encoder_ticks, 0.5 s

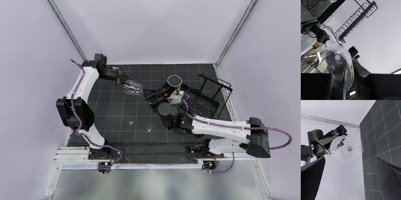R joints 69 74 51 11 52 82, 243 30 295, 94 30 -14, -3 -33 -94, 88. L joints -3 102 96 -66 63 -56, 338 123 296, 9 -90 -42, 63 -28 72, 8. Camera -111 15 856, 50 1 -87, -1 -100 -2
2837,2894,2633,2170,2635,2980,88,2016,3213,3143,1297,2768,1410,8

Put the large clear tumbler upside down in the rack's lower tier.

2849,2874,2604,2273,2607,2967,90,1987,3216,3155,1341,2836,1323,0
